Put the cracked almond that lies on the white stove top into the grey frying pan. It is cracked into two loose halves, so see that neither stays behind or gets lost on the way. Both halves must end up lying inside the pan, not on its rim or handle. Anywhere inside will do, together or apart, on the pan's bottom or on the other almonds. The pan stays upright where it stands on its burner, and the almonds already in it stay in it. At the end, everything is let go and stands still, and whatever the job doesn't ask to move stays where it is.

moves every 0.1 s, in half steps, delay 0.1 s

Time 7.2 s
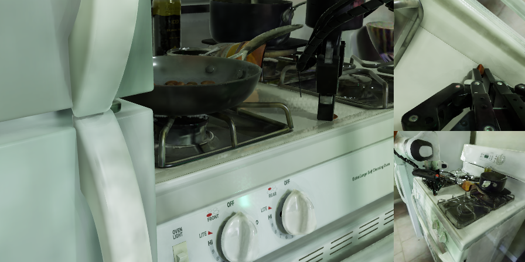C518 R546553427499600500470500405009e634423380

R513502496500502500490
R513502494
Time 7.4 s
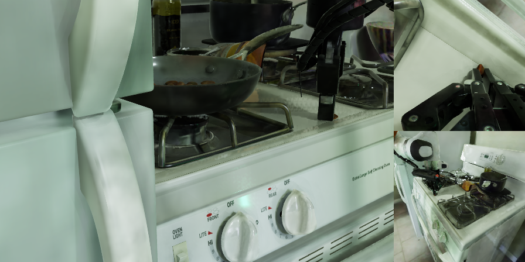C518 R546553427498600501470500405009e635423379

R511502494
R511502492
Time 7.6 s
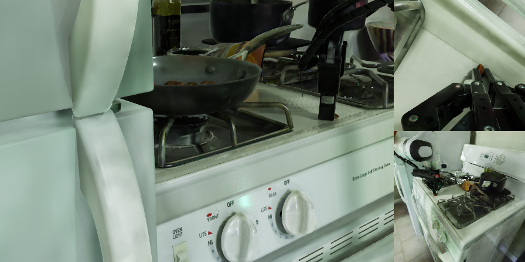C518 R546553428498600501470500405009e635423379

R511502490
R509492490
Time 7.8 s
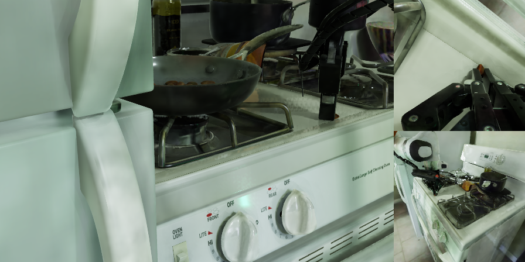C518 R547553428497600501470500405009e635423379

R509482490
R509458490
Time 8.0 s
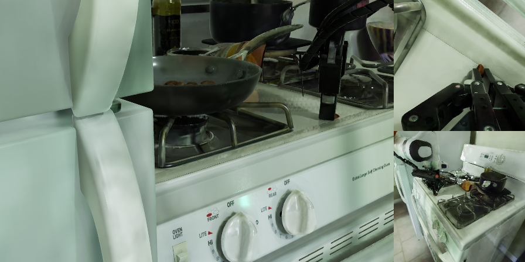C518 R547553428497600501470500405009e635423379

R507436491
R501418494
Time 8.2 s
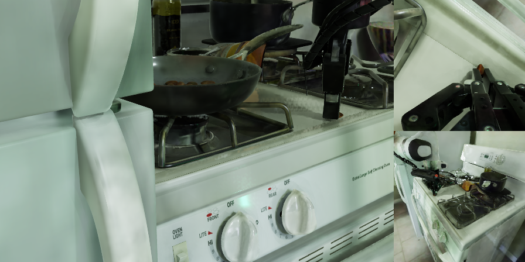C518 R548552427499600501470501405009e637423378

R495408495
R489428496
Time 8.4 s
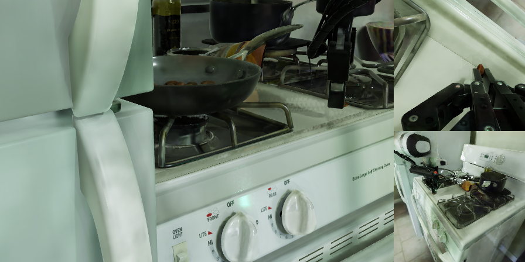C518 R550546427499600502470501405009e641422375

R485450496
R483470497
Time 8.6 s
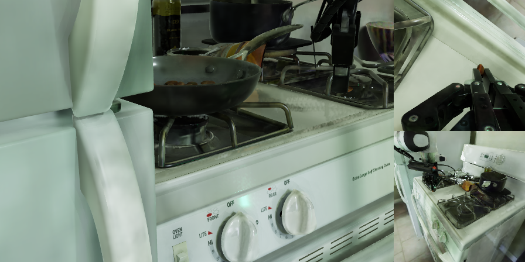C518 R550542427499600502470502405009e642422373

R481482497
R481486497
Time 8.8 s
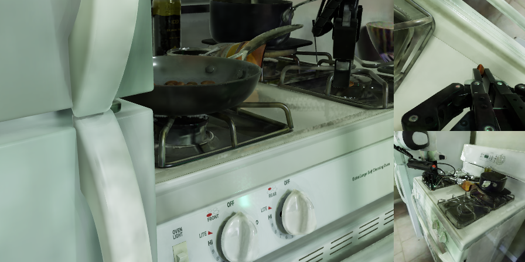C518 R550541427499600502469502405009e643421373

R482488499
R484492501
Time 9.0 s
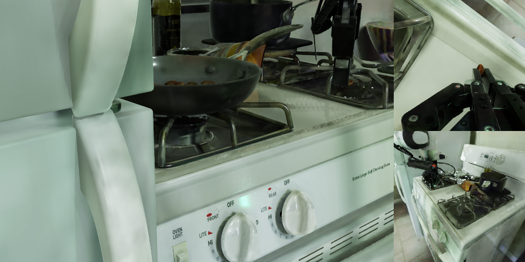C518 R549540426498600501469501405009e643421373

R488498500
R492502499
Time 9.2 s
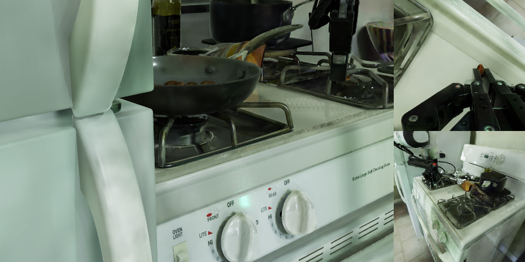C518 R548539427498600501469500405009e643421373

R494506499
R498506498
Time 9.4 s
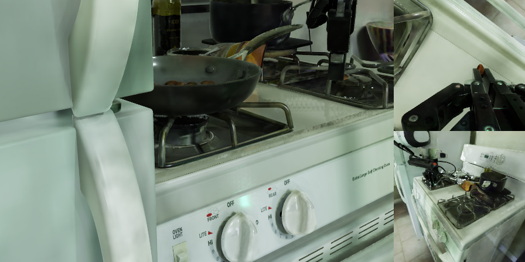C518 R548539427499600500469500405009e643422373

hold
hold
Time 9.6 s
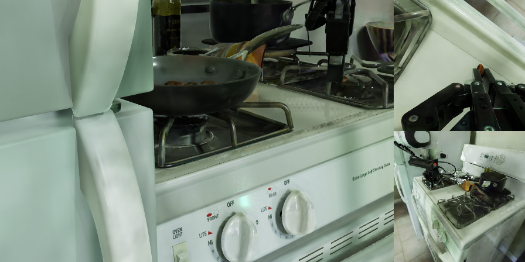C518 R548540427499600500469500405009e642422374

hold
hold
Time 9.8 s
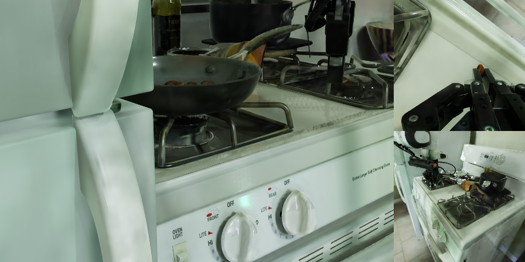C518 R548540426499600500469500405009e642422374

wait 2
R483482497
R466468491
R434442481
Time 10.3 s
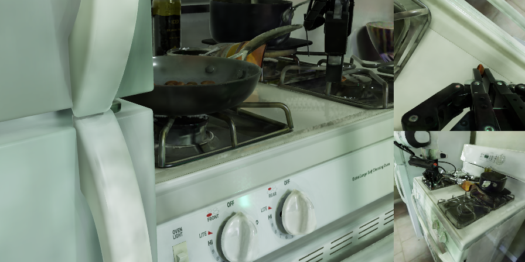C518 R547539426498600500470500405009e642422374

R408426473
R397434469
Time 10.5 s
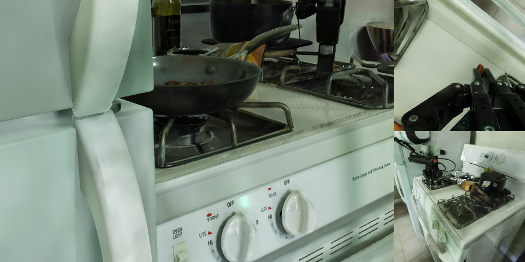C518 R541533425497600501471500404009e641422374

R396452471
R401470476
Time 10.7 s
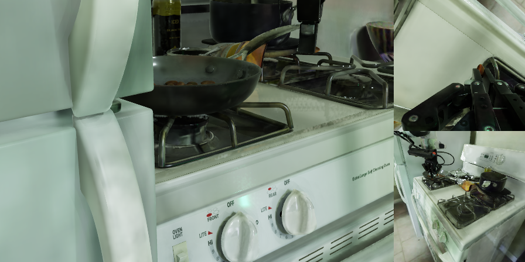C518 R535528422497600500471499404009e640422374

R429488488499504494490
R428496492501504494490
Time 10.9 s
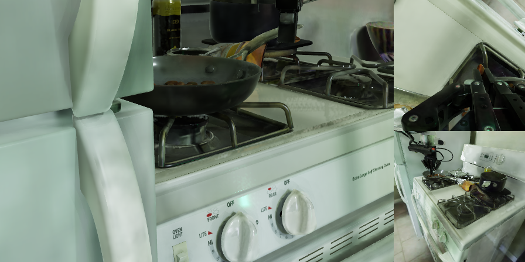C518 R527525419496600499471498404009e635423376

R424500493503504493490
R411500489503502495490
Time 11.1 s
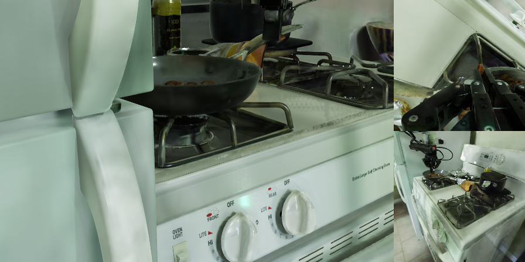C518 R523524418496600498471497404009e633424378

R429502490503502495490
R425508490503504495490
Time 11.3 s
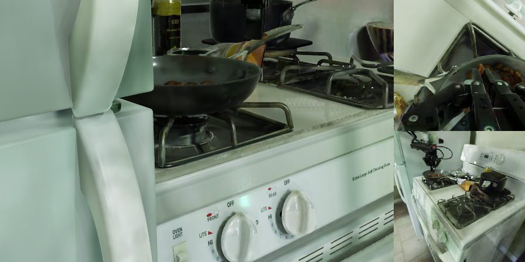C518 R517524416496600498471497404009e629425380

R421514491505504495490
R411516487505504495490
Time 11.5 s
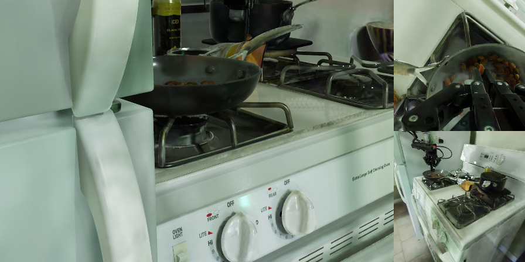C518 R512524415497600498471497404009e625426382

R430514492505504495490
R432532493503504495490
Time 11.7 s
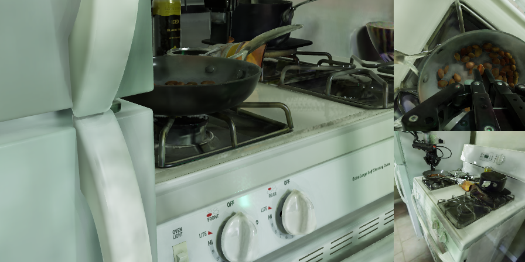C518 R507525413497600498471498404009e621428383

R440544496503504495490
R443548497503504495490
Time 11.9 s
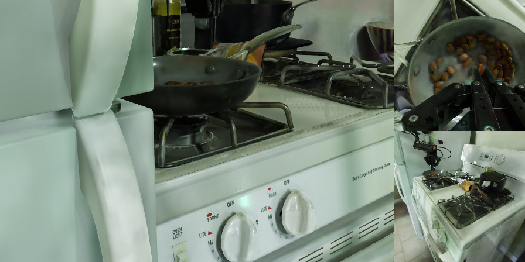C518 R502527412497600498471497404009e617430385

R447548497506504497490
R455534499506502499490
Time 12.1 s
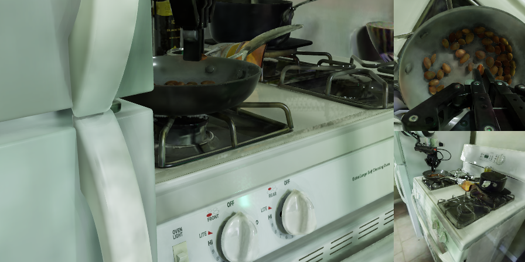C518 R498532411499600498471498404009e612433387

R466530502506502499490
R472526505504504501490
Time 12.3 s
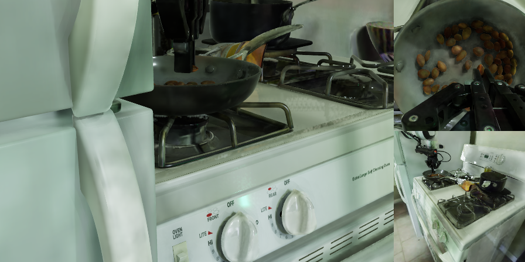C518 R496534410499600498471498404009e610435388

R477524506504504501490
R477524508507504503490
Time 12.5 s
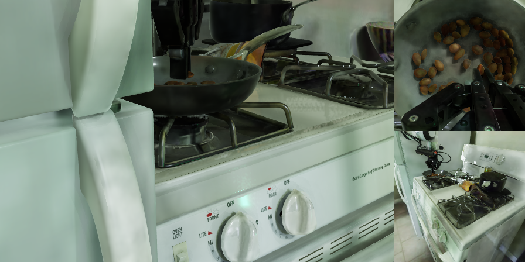C518 R496535410500600498471498404009e608435388

R479522508507504503490
R479522506507504503490
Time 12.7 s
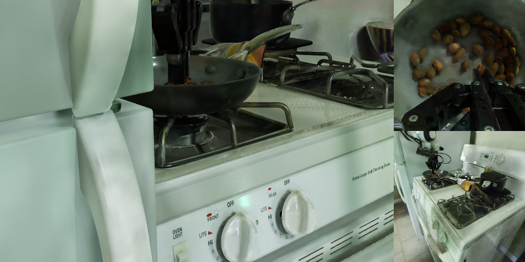C518 R495537410500600498471498404009e607436389

R479522506507502503490
R481520505507502503490
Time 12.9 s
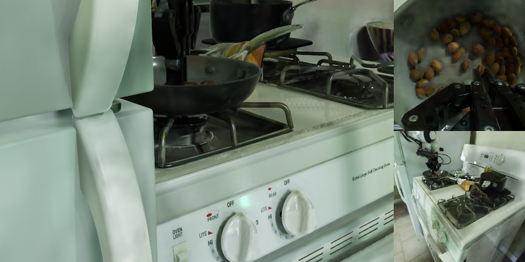C518 R494538410500600498471498404009e607437389

R483516505507504503490
R485510507507504503490
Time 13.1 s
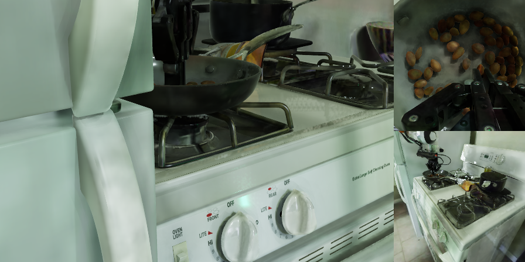C518 R494540410500600498471498404009e606437389

R485504509507504503490
R485502509507502503490
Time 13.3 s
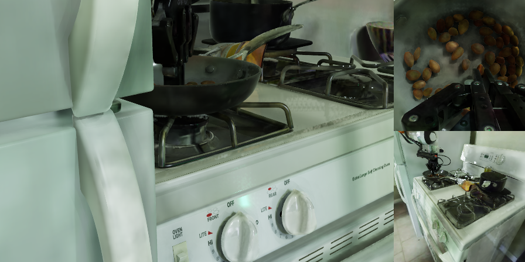C518 R494540410500600498471498404009e606437389

R487502508507502503490
R487504508505502503490
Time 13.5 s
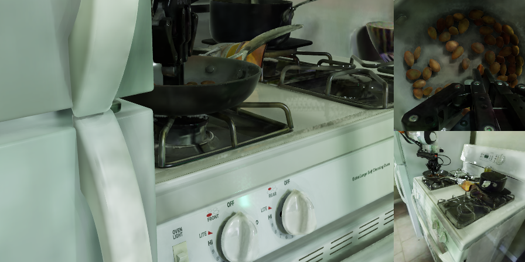C518 R493540410500600498471498404009e606437389

R488504504
R492504501
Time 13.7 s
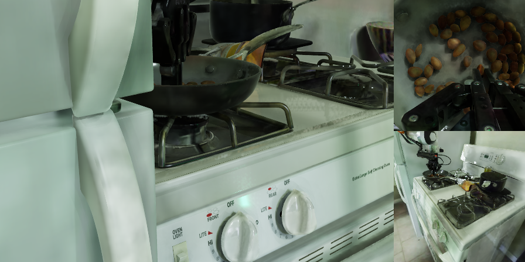C518 R493540411499600499470499404009e606438389

R496502501
hold
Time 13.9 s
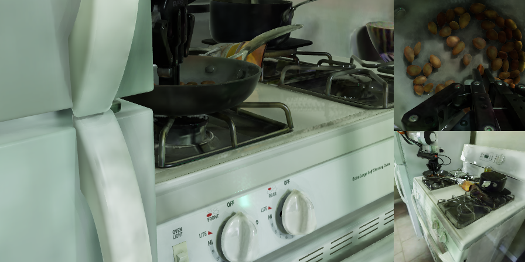C518 R492541411498600500470500405009e605438389

hold
hold
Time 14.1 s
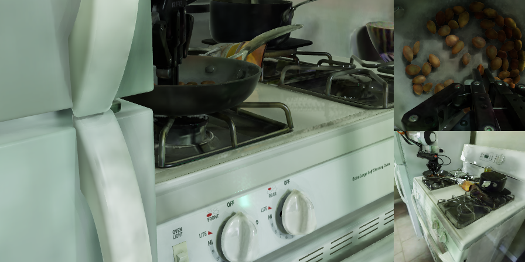C518 R492541411498600500470500405009e605438389

hold
hold
hold
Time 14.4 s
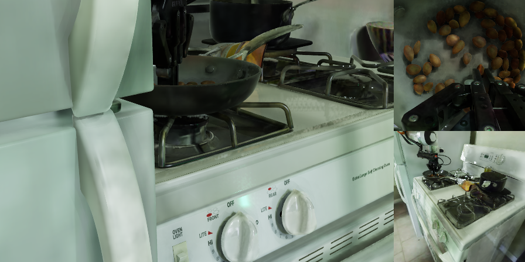C518 R492541411498600500470500405009e605438390

hold
hold
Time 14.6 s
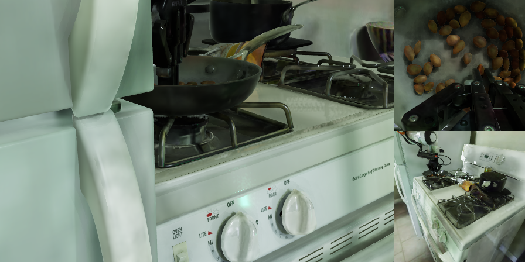C518 R492541411498600500470499405009e605438390

hold
R502500500500500498526
R502500500500500498526
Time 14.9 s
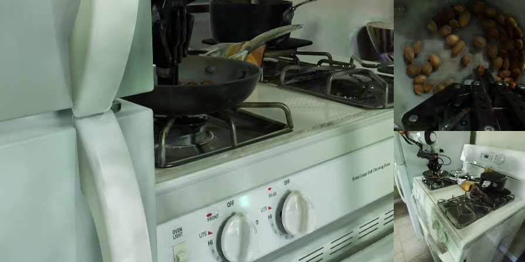C518 R492541411498600500470499405010e605438390

R502500500500500498525
R502500500500500498517
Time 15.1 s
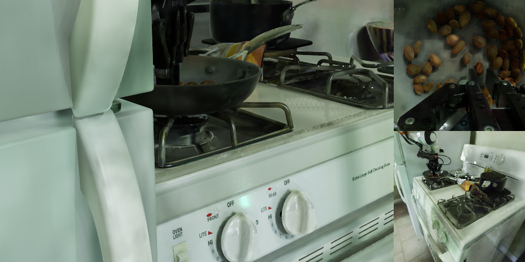C518 R492541411498600500470499405023e605438390

R502500500500500498508
hold
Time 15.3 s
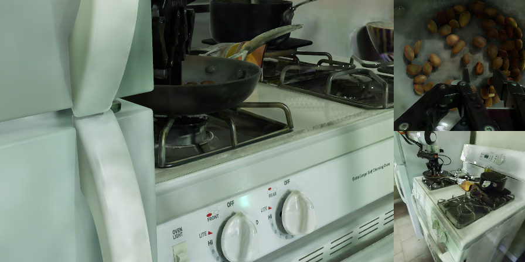C518 R492541411498600500470499405036e605438390

hold
hold
hold
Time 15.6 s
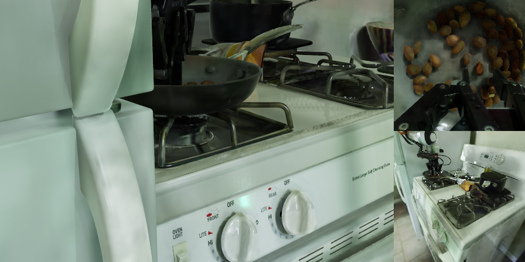C518 R492541411498600500470499405036e605438390

hold
hold
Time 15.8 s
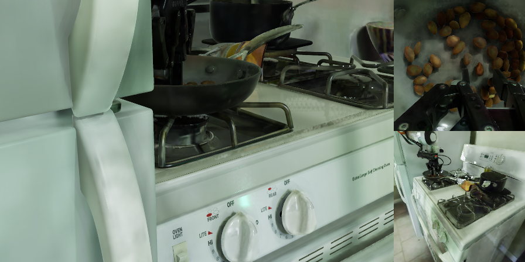C518 R492541411499600500470499405036e605438390

hold
R500486500500500500509
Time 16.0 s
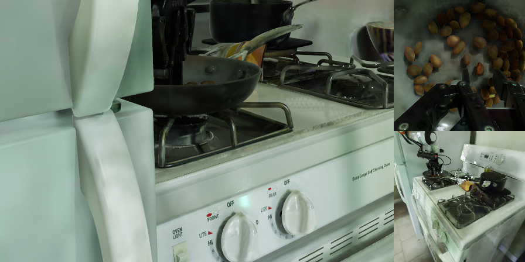C518 R492541411499600500470499405036e605438390

R500470500500500500509
R500436500500500502526
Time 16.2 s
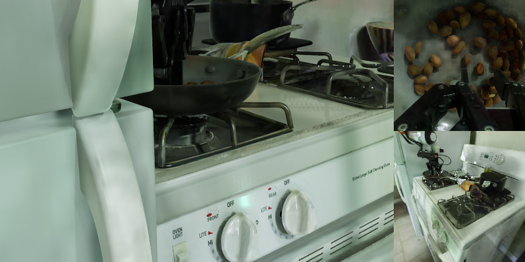C518 R492540411499600500470500405042e605438390

R502408498500500502519
R505386495500500502540
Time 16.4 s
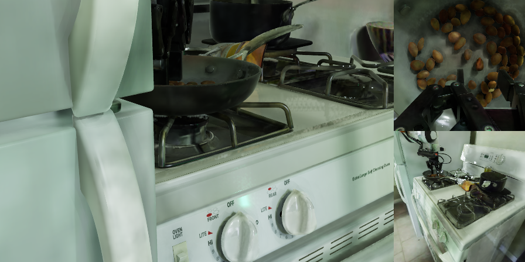C518 R491537411499600500469500405052e605438389

R507374495500500500531
R509408492498500500522
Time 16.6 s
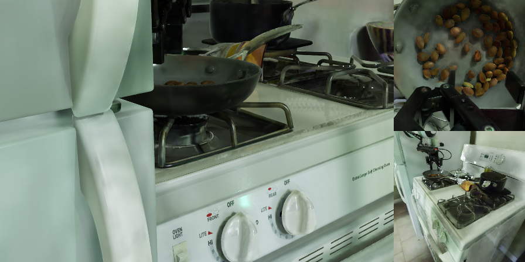C518 R491528412499600501469501405070e607437389

R509446490498500500512
R506482489
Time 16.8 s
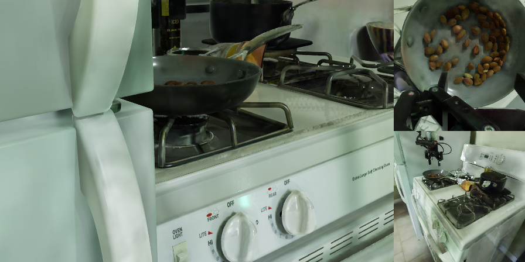C518 R491520412499600502469502405088e608435388

R506498489
R504500489
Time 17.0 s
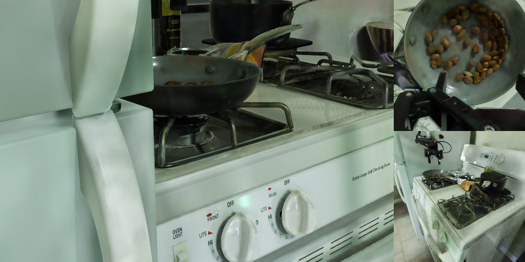C518 R491519412499600502469502405087e608435388

R504500489
R504500489
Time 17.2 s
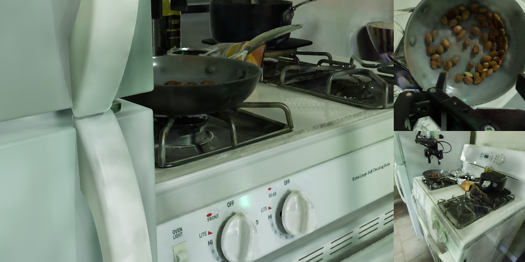C518 R491519412499600502469502405087e608435388

R505500491
R505500493
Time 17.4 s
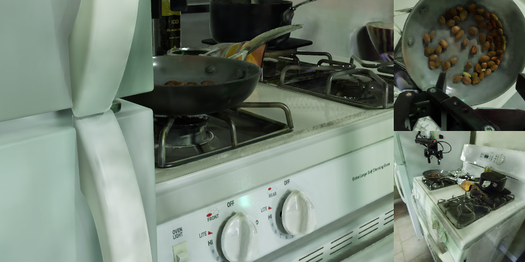C518 R491519411499600501469501405087e608435388

R506500497
R506500499
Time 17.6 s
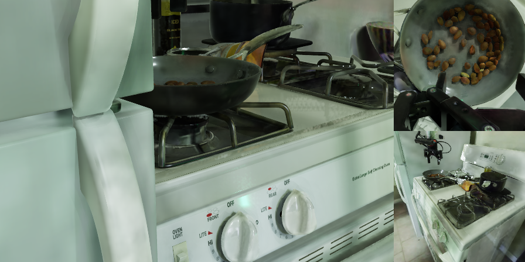C518 R491519411499600500469500405087e608435388

R504498501
R504498501
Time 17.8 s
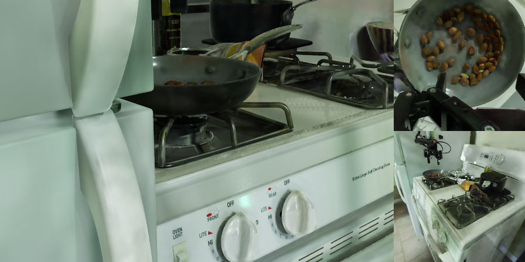C518 R492520411499600500469500405087e608435387

R502496502
R502498502
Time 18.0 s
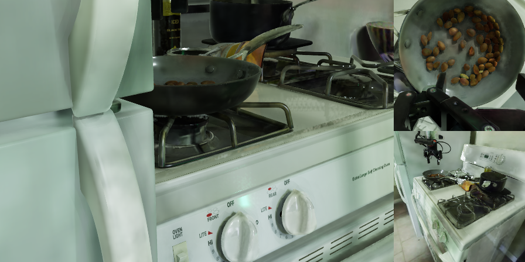C518 R492520410500600500469500405087e609435387

hold
hold
